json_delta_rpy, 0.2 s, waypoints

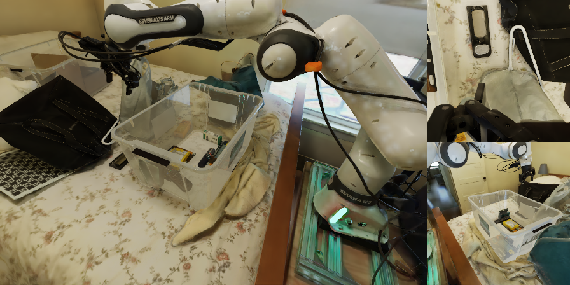R 852 53 326, 28 1 -96, 96 -1 28, 87. Camera 233 568 670, 31 -73 -62, -90 -44 7

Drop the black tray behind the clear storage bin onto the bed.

{"arm": {"position": {"x": -12.8, "y": 0.4, "z": -3.7}, "rotation": {"roll": -0.7, "pitch": 1.4, "yaw": -0.1}}}
